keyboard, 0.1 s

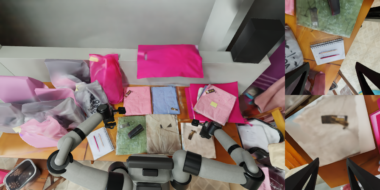R 422 1091 354, 0 100 0, 50 0 87, 51. L -211 957 388, 4 99 -13, 30 -13 -95, 87. Camera 1246, -1 85 53, 100 1 0

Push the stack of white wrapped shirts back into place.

esc
